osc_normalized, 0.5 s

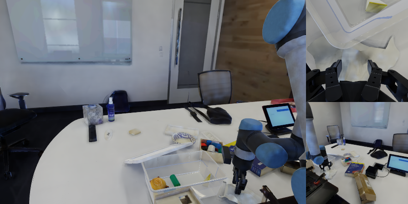R 356 60 64, -1 0 -100, 87 -50 -1, 51. Camera -142 603 661, 90 -28 -34, -29 -96 4

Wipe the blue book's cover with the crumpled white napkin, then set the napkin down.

[0.000, 0.000, -0.009, 0.000, 0.000, 0.000, -0.20]
